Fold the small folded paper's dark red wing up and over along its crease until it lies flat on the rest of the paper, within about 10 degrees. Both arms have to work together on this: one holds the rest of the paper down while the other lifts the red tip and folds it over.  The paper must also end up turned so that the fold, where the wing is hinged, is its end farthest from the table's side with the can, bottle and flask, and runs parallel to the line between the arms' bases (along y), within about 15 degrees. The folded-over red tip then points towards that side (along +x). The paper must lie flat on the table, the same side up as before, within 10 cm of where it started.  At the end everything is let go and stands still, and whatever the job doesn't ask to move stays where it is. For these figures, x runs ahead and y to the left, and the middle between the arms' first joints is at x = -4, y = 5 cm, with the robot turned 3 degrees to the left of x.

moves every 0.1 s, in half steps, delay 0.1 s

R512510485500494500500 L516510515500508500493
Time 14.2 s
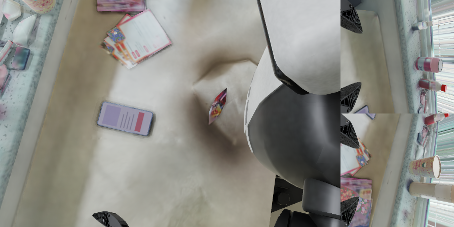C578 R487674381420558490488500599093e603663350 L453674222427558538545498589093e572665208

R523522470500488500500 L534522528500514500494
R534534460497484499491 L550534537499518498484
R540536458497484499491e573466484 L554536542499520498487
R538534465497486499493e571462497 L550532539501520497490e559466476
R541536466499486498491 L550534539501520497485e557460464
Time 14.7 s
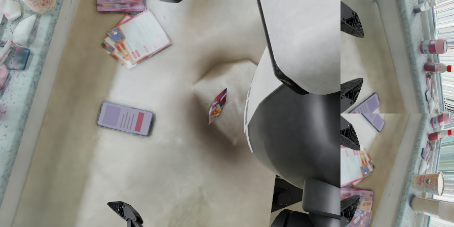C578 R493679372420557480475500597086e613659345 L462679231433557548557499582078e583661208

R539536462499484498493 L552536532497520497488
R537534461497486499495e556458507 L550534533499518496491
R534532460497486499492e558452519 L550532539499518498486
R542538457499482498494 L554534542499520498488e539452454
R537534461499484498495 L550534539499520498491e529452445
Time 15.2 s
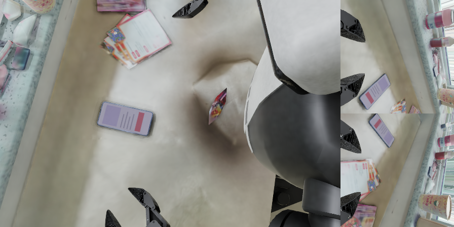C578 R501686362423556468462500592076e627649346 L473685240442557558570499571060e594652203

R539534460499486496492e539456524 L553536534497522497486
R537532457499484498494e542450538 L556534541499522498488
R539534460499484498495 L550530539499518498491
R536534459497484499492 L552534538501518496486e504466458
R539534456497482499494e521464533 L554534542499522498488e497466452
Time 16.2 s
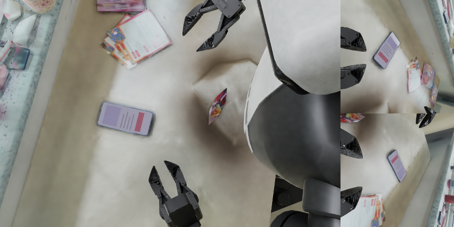C578 R518700341435555447437500577056e638633355 L497700260466558574591500542023e599639187

R537534457498482501494e501486525 L553532540499522498488
R536534459499484498495 L550530539499520498491
R534534460499486498492 L549530540499518498486
R535532457498484501494 L550532543500520500489
R536534459497484499500 L547530540500520500495
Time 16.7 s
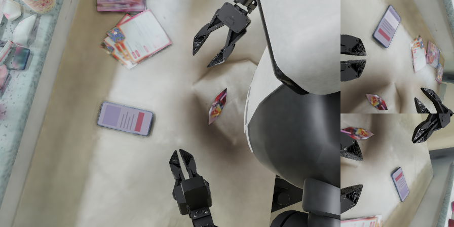C578 R526708331443554438426500567047e638632359 L509707270479559578597500526003e596639184

R532534460500484500500 L546532539500520500500
R532534459500482500500 L549534542500522500500
R532534460498484501500 L549534540499520498500
R529532464498486501500 L546532539501518497500
R526532467500488500500 L540530534502516499500
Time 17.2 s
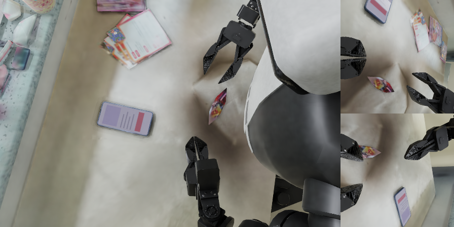C578 R535716321453553430417500556045e636633361 L520716280493559580600500509000e591642183

R519526472500488500500 L536528527500514500500
R517520477498490501500 L529522521500512500500
R513516483498492501500 L521514518500510500500
R512514487 L517512513500508500500
R509510488500496500500 L515512512500506500500
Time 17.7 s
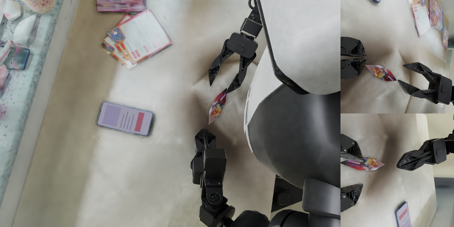C578 R540722315459553426413500548045e634636362 L527721286501559581600500498000e588645184

R507510491500496500500 L514512510499506498500
R504508492 L510508509
R504508494501496502500 L507506508500504500500
R504506492 L508506505
R502506495 L509506507500504500500
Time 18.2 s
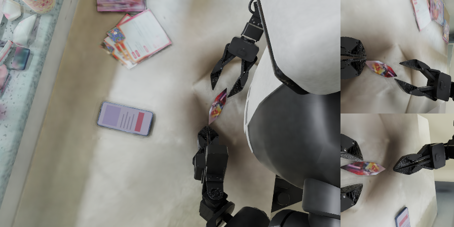C578 R542724313461553424411500546045e634637362 L530723288505559581600500494000e586647184

R504506494500498500500 L509508507
R501504496 L504504505
hold
hold
hold
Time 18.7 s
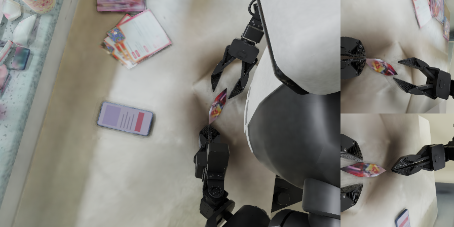C578 R542725312462553424411500545045e633637362 L531724289506559581600500493000e586647185

hold
R501502497 L504500505
R502506495 L507502508
R502508493 L508502510500502500500
R500504494 L504502505
R500502494 L504504505
R500504494 L504506505
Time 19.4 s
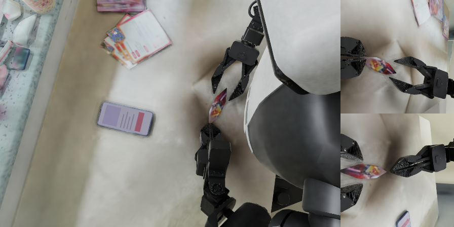C578 R543726311462553424410500545045e633638362 L532724291506559581600500492000e586648185

R502506493 L505506507
R501504496 L502504506
L502506506
L501510504
L502510506500502500500
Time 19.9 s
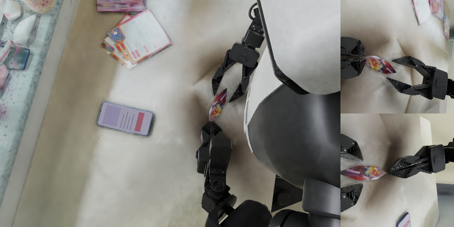C578 R543727310462553424410500545045e633638361 L533726292507559581600500492000e586648186

L501506504
L499504503
L501506502
L501506504
L501506504
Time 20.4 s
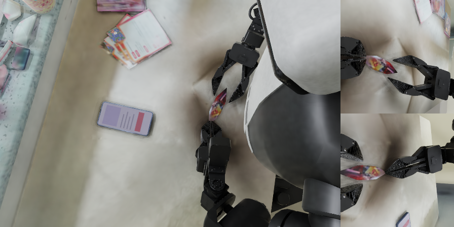C578 R543727310462553424411500545045e633638361 L533727293507559581600500491000e585649187

L500500500
L500500500
hold
hold
hold
L500502500
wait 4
R499502498
R499506498
R499508498
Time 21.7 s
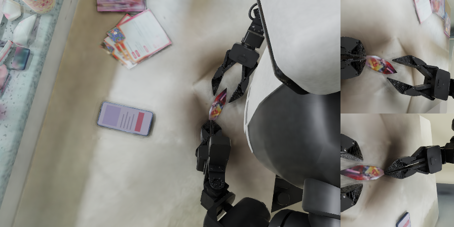C578 R543727309462553424411500545045e633638361 L533727293507559581600500491000e585650188

R500508500500502500500
R500506500
R500506500
R500506500
R500506500
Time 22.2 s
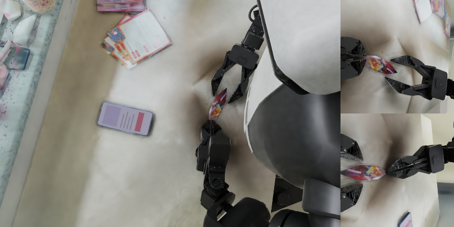C578 R543729309461553424411500545045e632639361 L533727293507559581600500491000e585650188

R500506500
R500500500
R500500500
hold
hold
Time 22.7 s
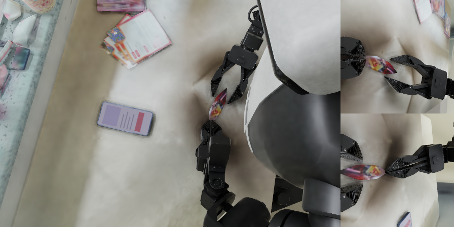C578 R542729309461552424411499545045e632640361 L533727293507559581600500491000e585650188

R502500499500500500482
R502500499500500500482
R503500501500500500486
R501500502500500500494
R501498502508500497495
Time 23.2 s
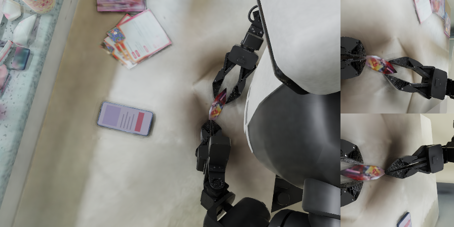C578 R542729309461552424411499545032e633639360 L533727293507559581600500491000e585650188

R501498502514500493495
R500496500523500487505
R500494500527500486500
R500494500531500486500
R499492498531500485500
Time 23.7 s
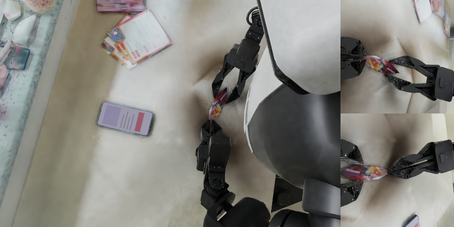C578 R542728309467569435411499545032e636637357 L533727294507559581600500491000e585650188

R499492496531500485500
R498492494531500485500
R495494491527500486500
R494494489524498489500e473536491
R494494489516498492500e475530503
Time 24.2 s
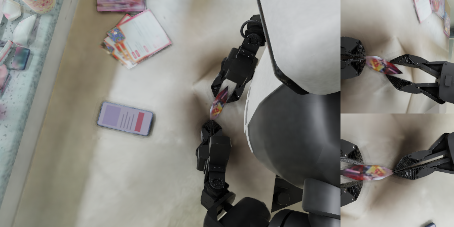C578 R543728310479588459411500546032e635639350 L534727294507559581600500491000e585650188

R494494489509498497500
R495496491
R495496491
R495496493
R495496493
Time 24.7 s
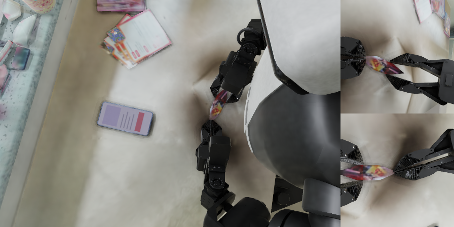C578 R543728310482592465411499545032e632643349 L533727294507559581600500491000e585650188

R497496492
R497498492
R497498492
R498498494
R498498494498500501515
R498498494498500501515
R500498500500500500511
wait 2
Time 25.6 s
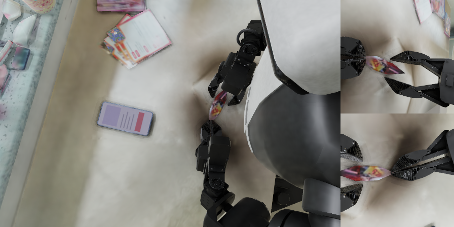C578 R542727308481591464411499545045e632643350 L533728293507559581600500491000e585650188

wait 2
R509502518501498497500
R516502532
R521500546498498501493
R526496552496498501493
R525496551494500502474
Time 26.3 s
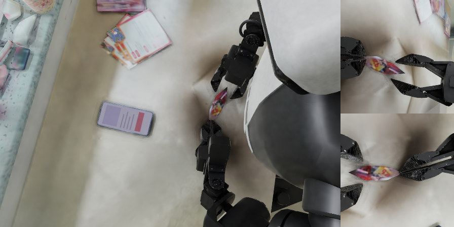C578 R545727315482591462410500544042e634639354 L533728293507559581600500491000e585650188

R519496540491500505478
R513498525494500502466
R510504516501502497476
R503502501500502500487
hold
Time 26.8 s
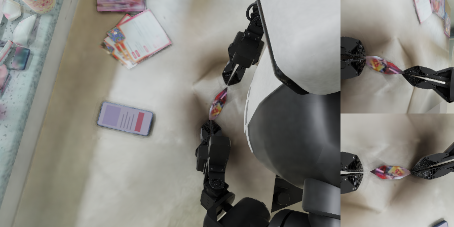C578 R548726321480589459410500544000e637632360 L533728293507559581600500491000e585650188

hold
hold
R495492485494500502500
R488482473489500504500
R481474466488500507500
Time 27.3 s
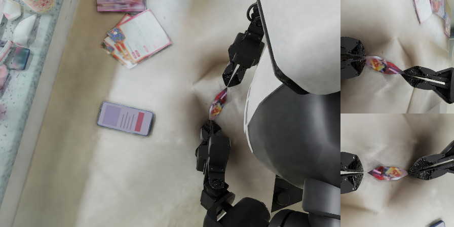C578 R548725319479587456410501544000e638632360 L533728293507559581600500491000e585650188

R476472464488500509500
R473482455489500506500
R473492448491500505500
R481496466495500504500
R487506475500500500500
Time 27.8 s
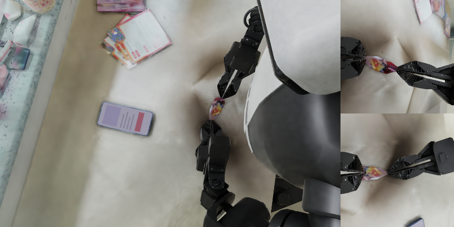C578 R543721309475582448410501544000e636636357 L533728293507559581600500491000e585650188

R485514476504500499500
R484512468504500499500
R491506480
R493506486e489512504
R493512492e489510506
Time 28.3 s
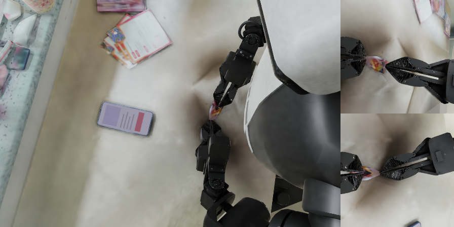C578 R540724304476584450410501544000e634641353 L533728293507559581600500491000e585650188

R494512489
R495510491
R496506495
R495508498
R496510499
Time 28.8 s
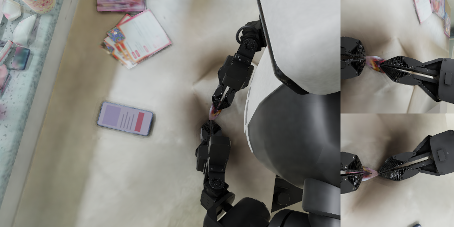C578 R539726302476584450410501544000e632642353 L533728293507559581600500491000e585650188

R497510499
R497508499
R497504499
hold
hold
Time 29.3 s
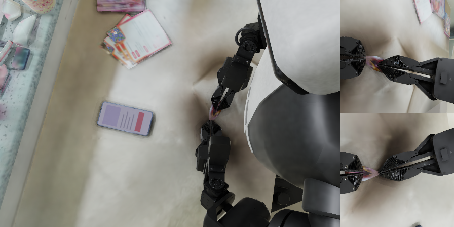C578 R539728302476584450410501544000e632643354 L533728293507559581600500491000e585650188

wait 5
R498494501
R497486503
R501476519497500503500 L502494499500500500514
R504472535495500504500 L502488499500500500510
R510474556493500505514 L505490507498506501529
R510474567491500505514 L503490514497510503524
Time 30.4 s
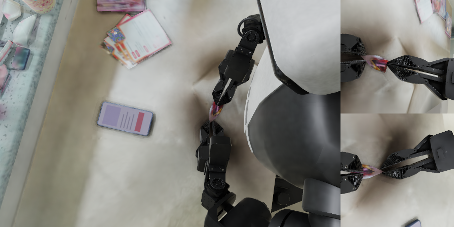C578 R540723306475581447410501544001e634639357 L534727293508560580600500490011e585650187

R510482569495500504512 L502490518497510503517
R510482567495500504523 L506488523496514501513
R513482570491500505520 L508486527492518503508
R513488572493502505514 L507484530495516504506
R513494564496502501519 L508482533497516503509
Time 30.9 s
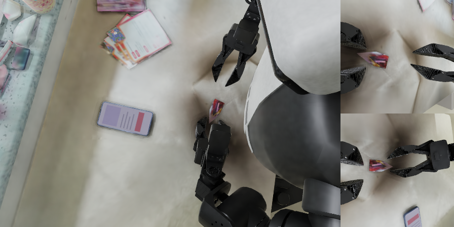C578 R542716321471574440410500543029e637630365 L535728296516567573598500479036e581653189

R510492550496500501515 L508486527495516504507
R508494540496500501511 L506484528497514503505
R507496531496500501500 L506486523499512503500
R504498518 L502488518501508502500
R503500514 L505490519498510501500
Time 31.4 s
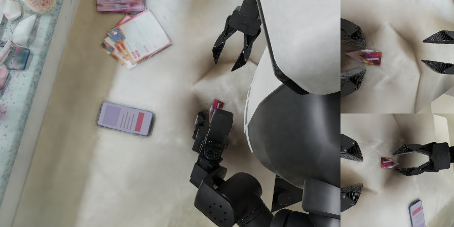C578 R544714331470571437410500544045e638626368 L537727299522571567595501468044e576657192

R502498510 L508492521494512502500
R502500512498500501500 L507490525497512503500
R503498508 L509490524499512503500
R503500508 L504492518500508500500
L505494515500508500500
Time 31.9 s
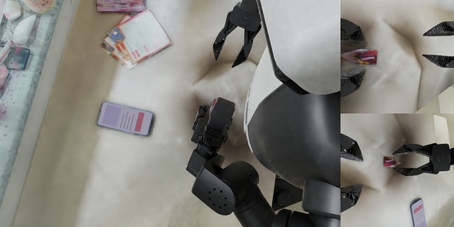C578 R544714333469570436410500544045e638625368 L538726302526575561592501460044e572660196

L505496515498508501500
L507496519496510501500
L505496515498506501500
L504494511
L505496507
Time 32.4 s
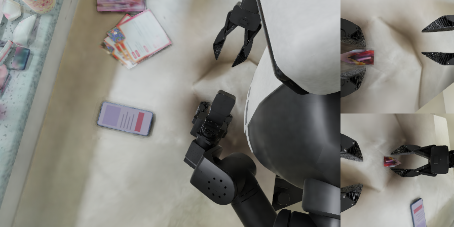C578 R544714334469570436410500544045e638625369 L539727304529577557589500455044e570662199

L505494507
L505494507
L502496506
L501496504
hold
hold
